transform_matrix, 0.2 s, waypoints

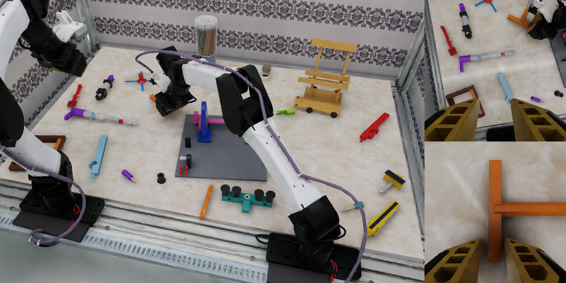R 412 163 14, 29 40 -87, 82 -58 1, 25. L 232 333 249, 42 -7 -91, -17 -99 0, 35. Camera -433 -181 755, 69 17 -70, 23 -97 -1
right matrix: 0.496 0.817 0.294 0.412 0.712 -0.576 0.402 0.163 0.498 0.010 -0.867 0.014; gripper: 0.025
left matrix: 0.894 -0.171 0.415 0.232 -0.154 -0.985 -0.074 0.333 0.422 0.003 -0.907 0.249; gripper: 0.035

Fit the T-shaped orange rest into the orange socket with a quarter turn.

right matrix: 0.496 0.817 0.293 0.412 0.708 -0.577 0.408 0.163 0.503 0.005 -0.865 0.013; gripper: 0.000
left matrix: 0.893 -0.171 0.417 0.232 -0.154 -0.985 -0.074 0.333 0.423 0.002 -0.906 0.249
